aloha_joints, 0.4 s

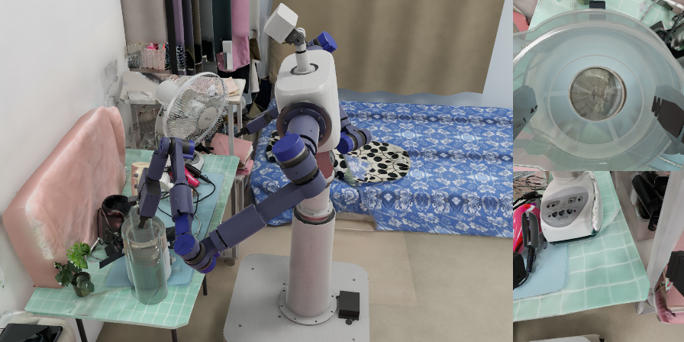R joints -123 123 -67 144 -140 53 -43, 323 -425 162, 83 6 -56, -9 -97 -23, 82. L joints 19 66 -28 -106 -43 109 -85, 519 321 255, 33 13 -93, 38 -93 0, 66. Base. Camera -62 1635 1388, 12 -82 -56, -99 -15 0
[0.331, 1.157, -0.488, -1.843, -0.759, 1.909, -1.490, 0.81, -2.144, 2.153, -1.176, 2.508, -2.447, 0.929, -0.744, 1.00, 0.000, 0.000, 0.000]

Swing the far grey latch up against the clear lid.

[0.309, 1.163, -0.503, -1.844, -0.784, 1.942, -1.490, 1.00, -2.144, 2.153, -1.176, 2.508, -2.447, 0.929, -0.744, 1.00, 0.000, 0.000, 0.000]
